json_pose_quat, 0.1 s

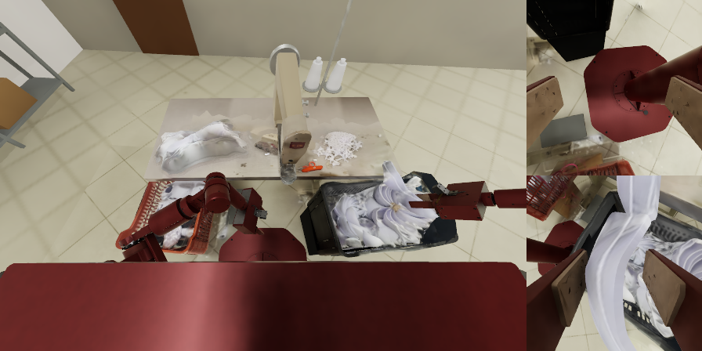R 259 -522 158, 25 45 -86, 58 -78 -24, 39. L 214 3 28, -23 -46 -86, -97 17 17, 74. Base. Head 0 63. Camera 80 0 703, 45 0 -89, 0 -100 0
{"right": {"position": [0.259, -0.522, 0.158], "rotation": [0.185, -0.923, -0.278, -0.191], "gripper": 0.039}, "left": {"position": [0.214, 0.003, 0.028], "rotation": [0.248, 0.636, -0.724, 0.099], "gripper": 0.074}, "base": [0.000, 0.000, 0.000], "head": [0.001, 1.100]}

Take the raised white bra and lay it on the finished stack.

{"right": {"position": [0.251, -0.470, 0.094], "rotation": [0.201, -0.904, -0.342, -0.159], "gripper": 0.000}, "left": {"position": [0.214, 0.002, 0.028]}, "head": [0.000, 1.099]}
